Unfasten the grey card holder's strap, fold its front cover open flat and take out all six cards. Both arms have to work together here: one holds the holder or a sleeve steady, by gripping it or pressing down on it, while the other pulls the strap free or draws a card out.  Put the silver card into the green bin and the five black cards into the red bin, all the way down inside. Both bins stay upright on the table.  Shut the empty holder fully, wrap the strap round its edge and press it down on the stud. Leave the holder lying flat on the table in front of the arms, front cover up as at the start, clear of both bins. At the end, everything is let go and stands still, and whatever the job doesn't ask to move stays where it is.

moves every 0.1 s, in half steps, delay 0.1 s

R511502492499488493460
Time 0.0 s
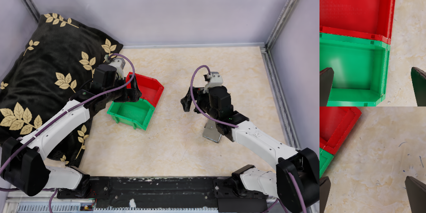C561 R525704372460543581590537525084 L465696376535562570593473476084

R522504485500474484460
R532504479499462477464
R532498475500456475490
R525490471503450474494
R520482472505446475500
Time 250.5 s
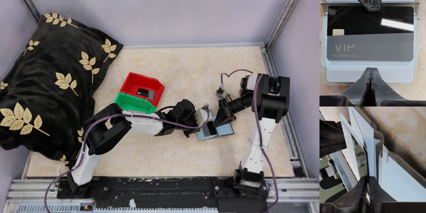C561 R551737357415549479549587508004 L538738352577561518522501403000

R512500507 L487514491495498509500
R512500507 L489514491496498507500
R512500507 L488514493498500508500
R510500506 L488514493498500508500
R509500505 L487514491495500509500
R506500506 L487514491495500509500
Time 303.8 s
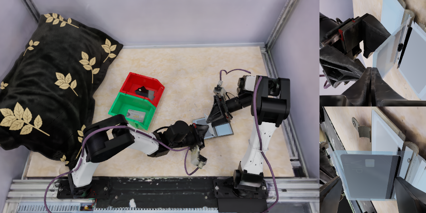C561 R545732357413547486546588513059 L544725347590537524464593493000

R501498494 L505532487494506510500
R498498492 L501532487494506510500
R496498491 L499534486494506510500
R496498491 L499532486494506510500
R496498491 L499532486494506510500
R496498491 L499532486494506510500
R496498491 L499534486494506510500
R496498491 L499534486494506510500
R496498491 L499532486494506510500
R496498491 L499534486494506510500
R496498491 L499534486494506510500
R496498491 L499534486494506510500
R496498491 L499534486494506510500
R496498491 L476518486494506510500
R496498491 L455502486494506510500
R496498491 L455502486494506510500
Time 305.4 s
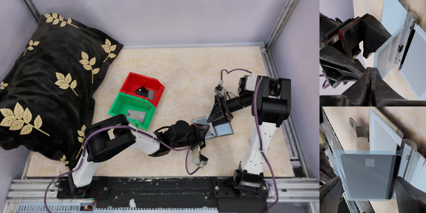C561 R546731357413547486546588514059 L545725347590537524464593493000

R498498492 L458504488494506510500
R509518496504494493500 L487492495
R523544499510490485500 L510458506509502484500
R525548500511490483500 L514456508511500481500
R523548499511490483500 L515454510511500481500
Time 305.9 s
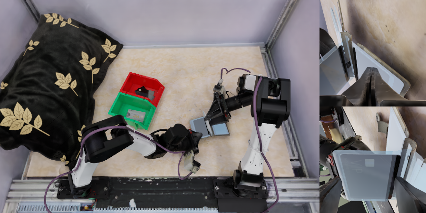C561 R542725356409540487540592506059 L538735343584551518451586487000

R521546500510490485500 L513452514511500481500
R519540499508490486500 L519446515511500481500
R515534497504492489500 L527440517512500479500
R514526496502494492500 L531438517512500479500
R509516496501496494500 L539432520513500477500
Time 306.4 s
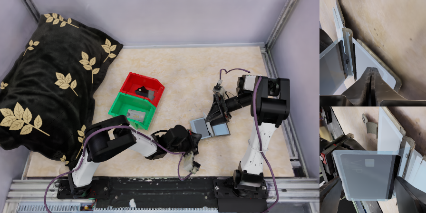C561 R544730357412545485544589512059 L538739343584552517450585485000

R506506497 L544428520514500478500
R504500497 L546426521514500478500
L539426520514500478500
R500496500 L532426520514500478500
R498496499 L526426519514500478500
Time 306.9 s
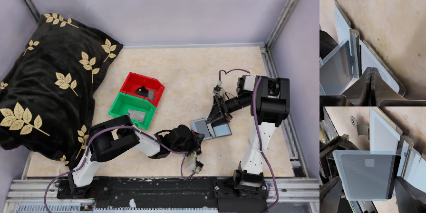C561 R545731356413547484546588513059 L541739343584552517450585486000

R498496499 L525426521514498478500
R498496499 L525426521514498478500
R498496499 L525426521514500478500
R498496499 L524428518514500478500
R498496499 L520432518513500480500
R498496499 L516440516512498482500
R498496499 L513448514510498485500
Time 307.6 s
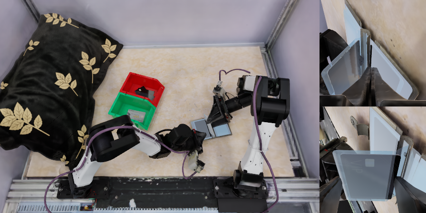C561 R545731356413547484546588513059 L543736344586548518454588488000

R498496499 L509456509509498489500
R498496499 L505468507504498493500
R498496499 L502484505
R497496501
L496510500
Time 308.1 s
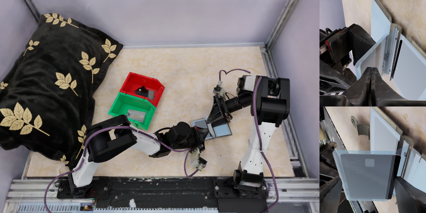C561 R545731356413547484546588512059 L545729345589541520460591491000

L497514498
L497514498
L497514498
L497512498
L497512498
L497512498
L497512498
L497512498
L497510498
L498508499
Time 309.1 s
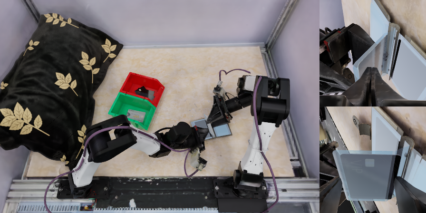C561 R545731356413547484545588512059 L545729345588542520459591491000

L498506499
L498506499
L498506499
L498504499
L498504499
L498504499
L498504499
L498504499
L498504499
L498504499
L500504500
hold
R502500501500500500490 L506502501
L512500502
R500500500500500500520 L512500502
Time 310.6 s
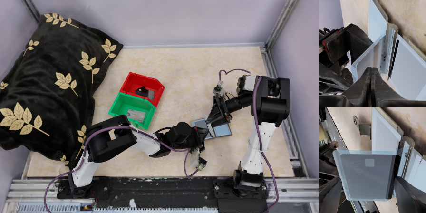C561 R545731356413547484545588512059 L545730345588543520458590490000

R500500500500500500520 L511500504
R500500500500500500517 L507500504
L507500504
L507500504
L507500504
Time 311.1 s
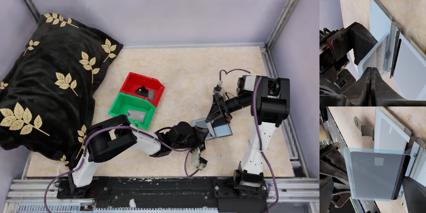C561 R545730356412546485544589511078 L545730345588543520458590490000

L505500503
R521488503
R542474507
R559460510 L520500504
R571456505 L539498508
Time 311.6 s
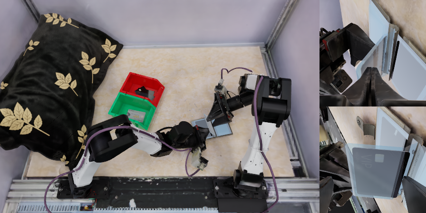C561 R548727359412546487545588513078 L546730346588543520458590490000

R569466495516486493460 L554500509
R567478487532474488460 L556508506
R565486486550464484460 L553516500
R567484491563460480460 L553522500
R564480496572458481465 L534520496
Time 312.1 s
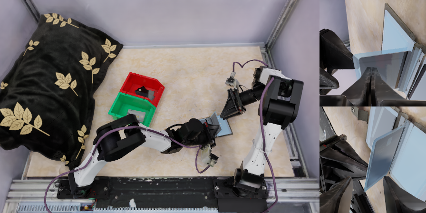C561 R560723360415552489546582534016 L558730349589542521459591491000

R558482498575456480484 L516512495
R543494496574452482500 L483506498498504512513
R532506492571448482500 L466502504496506520513
R520518488570446484500 L451496510496508528511
R514526487569444483500 L446480511495512529500
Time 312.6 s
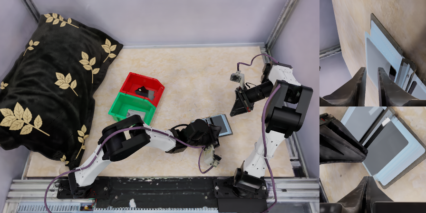C561 R566720361422563495538554575000 L557736349585550519452587489013

R511530492570444484500 L454472509497510521500
R509528496571444482500 L470472500499510513500
R508528498573444483500 L488474489500510504500
R507528499573442483500 L496476486500510500500
R507522504555456487500 L501468489502510497500
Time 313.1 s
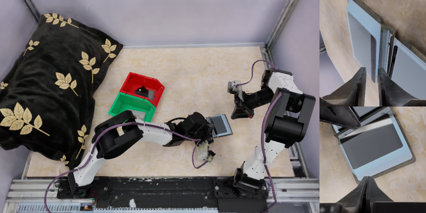C561 R567723358427569500515517597000 L551736352578560518442580486013

R506518506536470488500 L504464489503510495500
R506516506518482492500 L504466489503508495500
R504514497508488493500 L502472492503506495500
R501512494504492493500 L498488495
R501512494503494495500 L495508497
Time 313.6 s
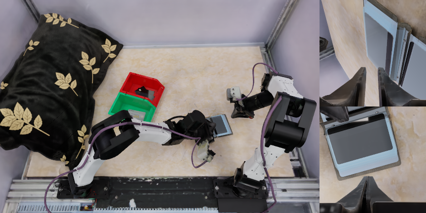C561 R568724360429570502504501600000 L552730351581557515444582490013

R501510494500496496500 L496516500
R500504496 L497512501
L499510502
L500508500
L500508500
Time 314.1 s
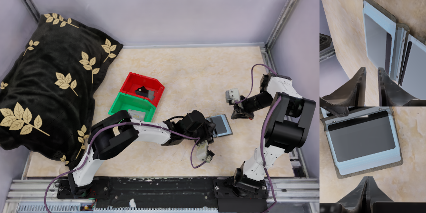C561 R568725359431572501502501600000 L551731350581557514444582490013

L500508500
L499508502
L498508503
L501506503
L502506501
L502506501
L501506503
L501506503
L499506502
L500504500
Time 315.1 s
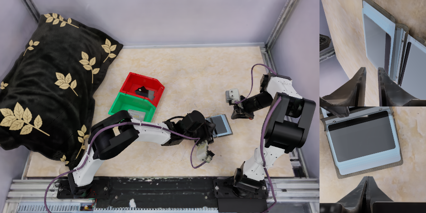C561 R568725359431572501502501600000 L551731350581557514443582490013

hold
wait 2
R489512499
R482520499
R477524501
R484516507
